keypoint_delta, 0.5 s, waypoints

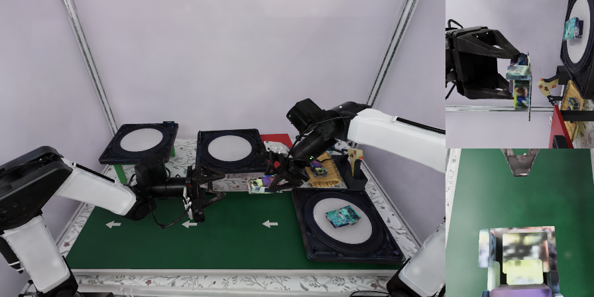R 120 443 438, -63 77 -2, -3 1 100, 49. L -16 457 433, 100 1 3, -1 100 -2, 70. Camera 667, -1 60 80, 100 2 0

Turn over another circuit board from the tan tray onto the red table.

R500500499499500508500500495 L536502500499507502501499501
